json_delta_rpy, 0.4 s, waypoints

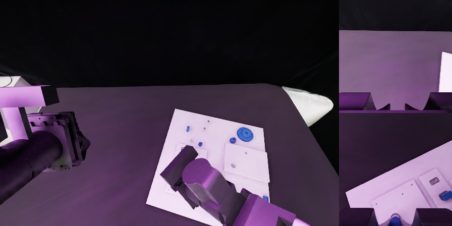R 258 1 60, 45 44 -78, 69 -72 0, 13. L 335 248 232, 74 0 -67, 0 -100 0, 25. Camera 208 49 547, 54 -3 -84, -5 -100 0

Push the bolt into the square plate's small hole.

{"right": {"position": {"x": -2.1, "y": -0.9, "z": 0.1}, "rotation": {"roll": -0.7, "pitch": 0.6, "yaw": 0.3}, "grip": 0.00}, "left": {"position": {"x": 0.0, "y": 0.0, "z": -0.1}, "rotation": {"roll": -0.1, "pitch": 0.0, "yaw": 0.1}, "grip": 0.33}}
